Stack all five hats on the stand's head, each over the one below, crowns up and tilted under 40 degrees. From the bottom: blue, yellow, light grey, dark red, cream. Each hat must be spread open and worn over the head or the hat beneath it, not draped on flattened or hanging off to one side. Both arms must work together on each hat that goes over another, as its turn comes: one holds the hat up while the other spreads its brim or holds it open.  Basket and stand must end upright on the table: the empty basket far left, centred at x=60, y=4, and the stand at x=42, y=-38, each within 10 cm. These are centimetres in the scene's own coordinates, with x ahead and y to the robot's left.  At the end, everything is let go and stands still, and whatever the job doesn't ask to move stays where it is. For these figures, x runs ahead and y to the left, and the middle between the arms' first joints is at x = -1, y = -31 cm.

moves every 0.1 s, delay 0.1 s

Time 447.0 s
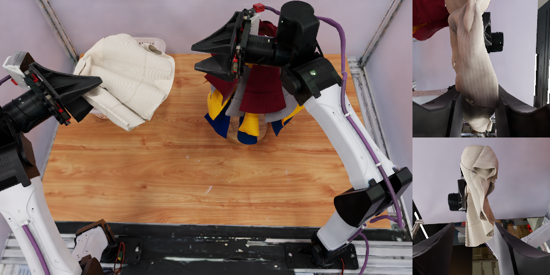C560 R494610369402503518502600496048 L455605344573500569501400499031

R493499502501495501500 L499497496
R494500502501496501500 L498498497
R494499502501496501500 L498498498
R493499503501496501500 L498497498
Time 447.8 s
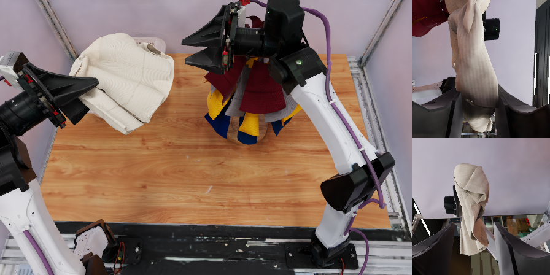C560 R489610372401502513501600498048 L455602341573500569501400498031

R499501497 L498502502
R500502497 L497502502
R500502497 L497502503
R500502497 L497502503
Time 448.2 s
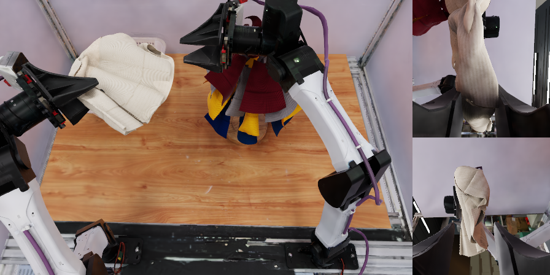C560 R489610373401501511501600498048 L455602340573500568501400499031

R500502498 L498502503
R500502498 L498501502
hold
hold
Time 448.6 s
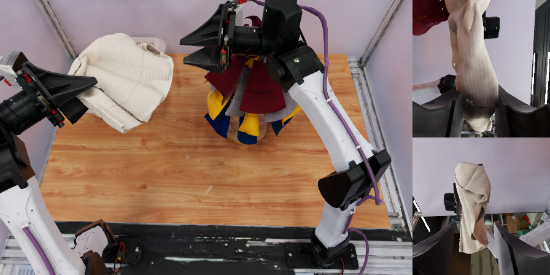C560 R488610372401502510501600498048 L454602341573500568500400500031

hold
hold
hold
hold
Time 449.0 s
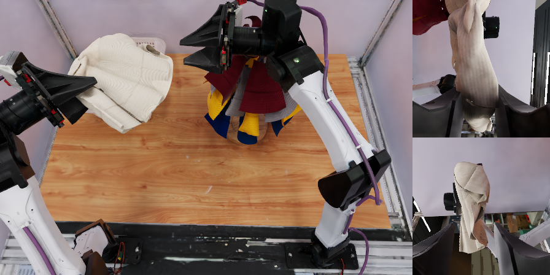C560 R488610372401502510502600497048 L454602341573500568500400500031

R502501497508502498492
R504503493516505496492
R505504490523507493494 L500503507498499501490
R508503486528508492500 L500507515497498502490
R510501485530510492500 L499509522496498504490
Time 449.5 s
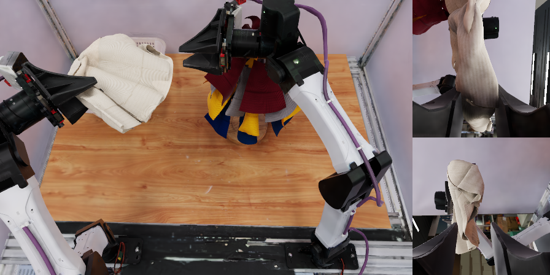C560 R488612370401505511506600507040 L454602341573501568500400501031

R511502487531510492500 L498513528495497504490
R511505490531511491500 L497514530495495505490
R510507493531512491500 L497515529495495506490
R509509495531512490500 L499514525496495506490
